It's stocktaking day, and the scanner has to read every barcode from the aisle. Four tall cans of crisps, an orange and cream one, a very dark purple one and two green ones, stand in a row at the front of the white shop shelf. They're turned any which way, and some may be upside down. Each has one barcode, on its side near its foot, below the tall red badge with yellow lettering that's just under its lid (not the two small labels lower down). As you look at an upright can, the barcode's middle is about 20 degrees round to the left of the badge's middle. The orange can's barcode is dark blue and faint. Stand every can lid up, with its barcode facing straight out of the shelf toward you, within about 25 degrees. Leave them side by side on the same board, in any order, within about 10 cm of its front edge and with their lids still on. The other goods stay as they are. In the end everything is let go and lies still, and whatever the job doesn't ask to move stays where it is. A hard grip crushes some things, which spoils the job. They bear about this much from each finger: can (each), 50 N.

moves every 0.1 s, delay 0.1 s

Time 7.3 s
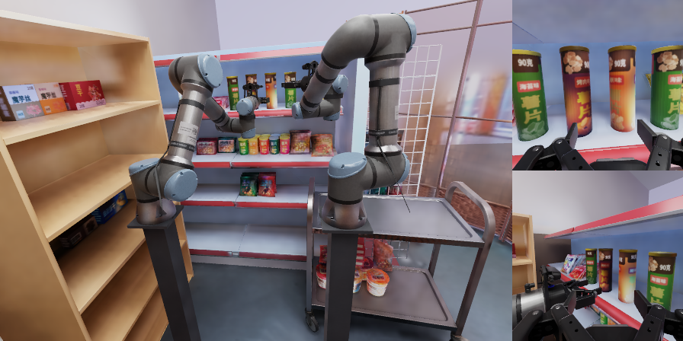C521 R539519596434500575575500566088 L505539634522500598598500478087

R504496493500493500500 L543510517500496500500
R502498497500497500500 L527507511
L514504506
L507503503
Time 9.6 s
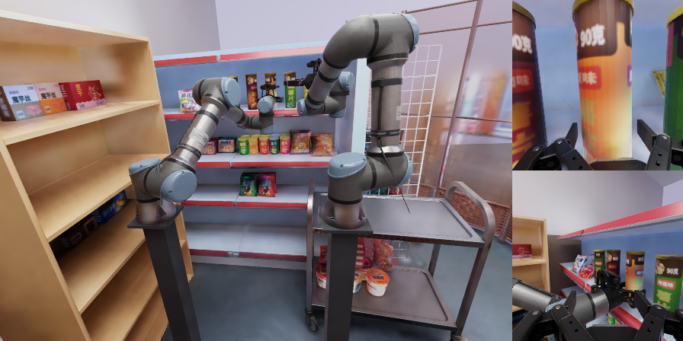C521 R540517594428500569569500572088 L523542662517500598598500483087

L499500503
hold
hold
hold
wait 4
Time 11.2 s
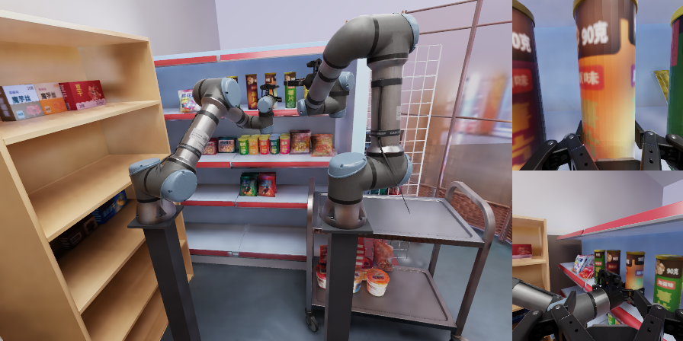C521 R540517594428500569569500572088 L523542663518500598598501482068

L493489457
L489491437
R498500504500496500500 L486494418500502499490
R495500507500493500500 L484496405500504499490
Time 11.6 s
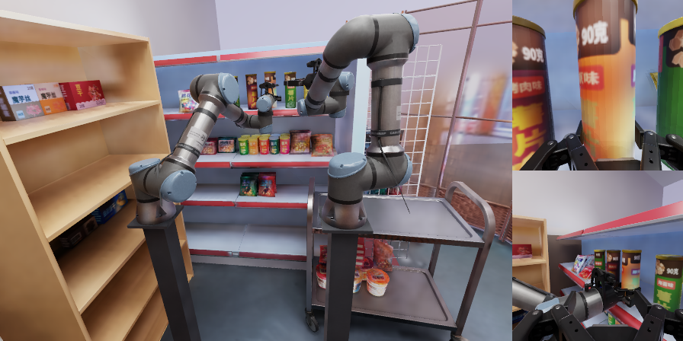C521 R540517594428500569569500572088 L521540652518500598598501482068

R487501518500483500500 L483497400500512499490
R480502528500474500500 L484498398500520500490
R477502534500468500500 L488498411500533500490
R475502537500465500500 L492498423500542500490
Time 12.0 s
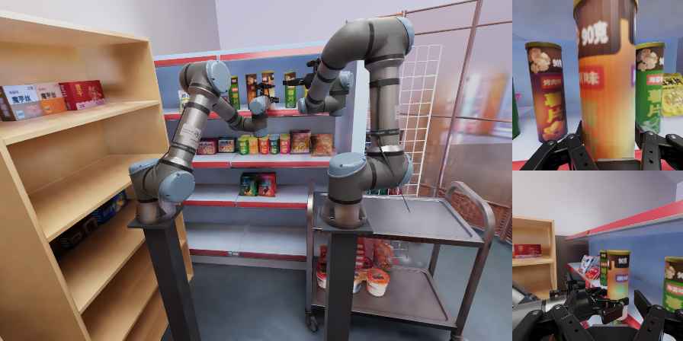C521 R537517597420500560560500580088 L518539632526500597597500474068

R481502530500471500500 L495499445500550500490
R486502523499478500500 L499499461500554500490
R492502514499486500500 L502499474500556500490
R496502508499492500500 L502499482501557500490
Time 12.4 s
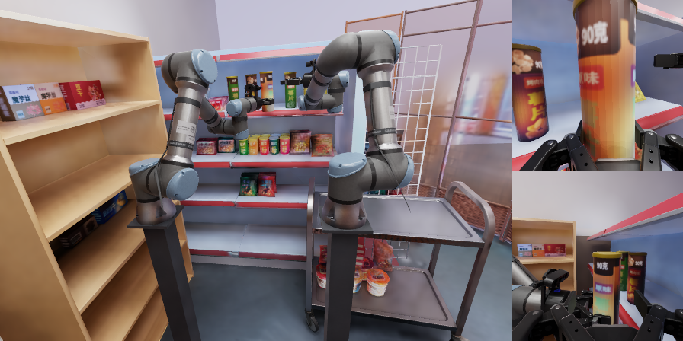C521 R532517605407500537537500593088 L517539617565501576576500435068

R498502504500496500500 L502499486501558500490
R499502502 L501499490501558500490
R499502502 L499500491500555500490
R500502501 L498500493500551500490
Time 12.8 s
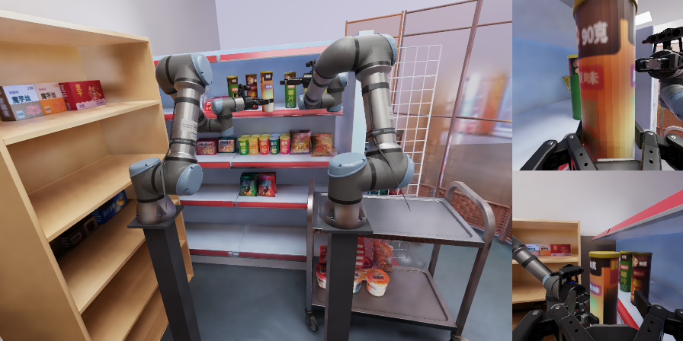C521 R531517606406500534534500594088 L519539614593500537537500407068

L497500494500541500490
L496500496500532500490
L497501497500521500490
L497501499500512500490
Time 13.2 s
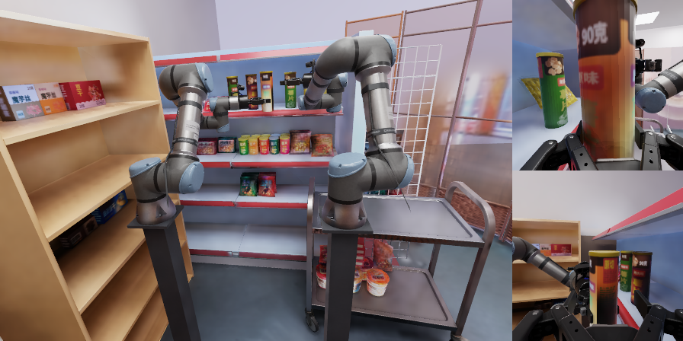C521 R531517607406500534534500594088 L519539613600500505505500400068

L498501500500506500490
hold
hold
hold
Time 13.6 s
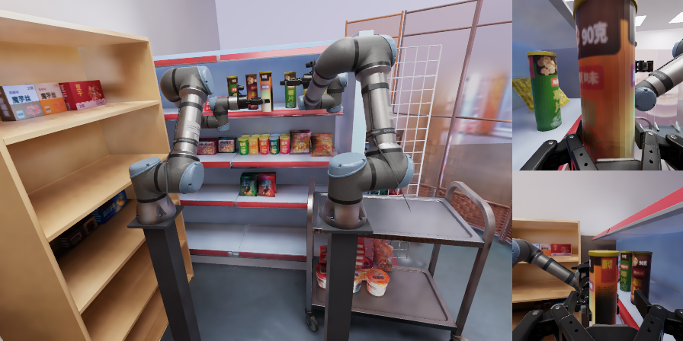C521 R531518607406500534534500594088 L519539613600500499499500400068

hold
hold
hold
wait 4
R494500504
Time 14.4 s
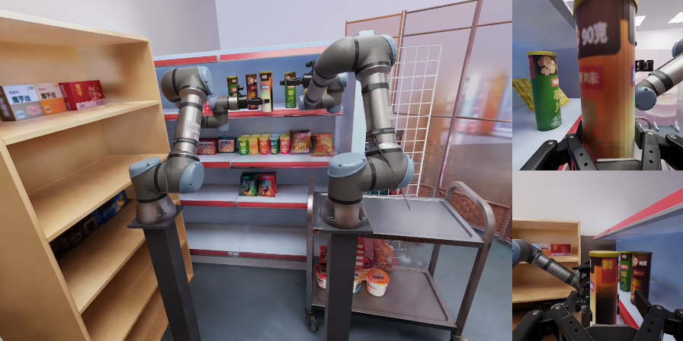C521 R531517606406500534534500594088 L518539613600500499499500400068

R488500508
R470500514
R454501520
R445502522
R440502523
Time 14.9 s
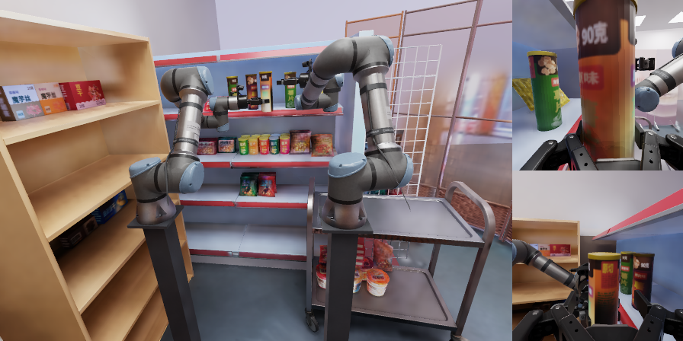C521 R524517610406499534534500594088 L518539613600500499499500400068

R448502520
R457503516
R469503512
R479503508
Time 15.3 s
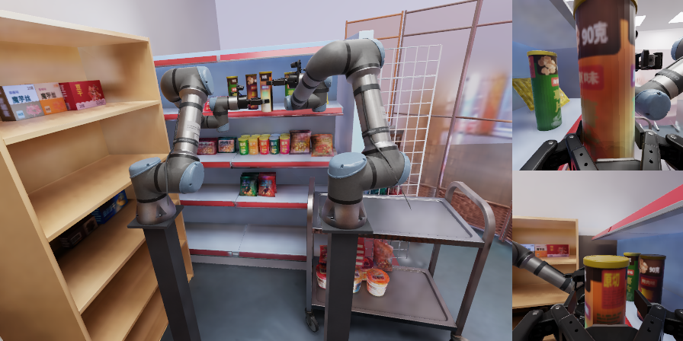C521 R513516614406499534534500594088 L518539613600500499499500400068

R487503506
R492503504
R496503503
R497503502
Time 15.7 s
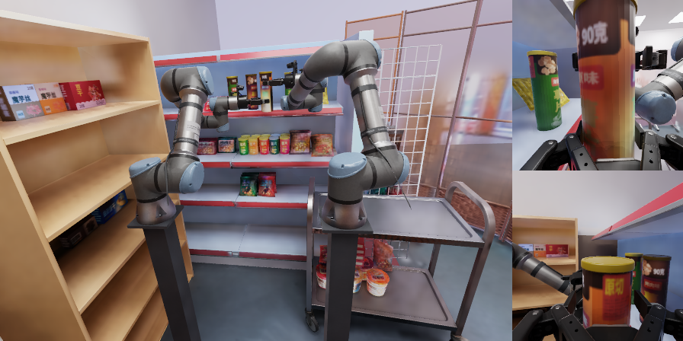C521 R509517615406499534534500594088 L518539613600500499499500400068

R498503501
R499502501
hold
hold
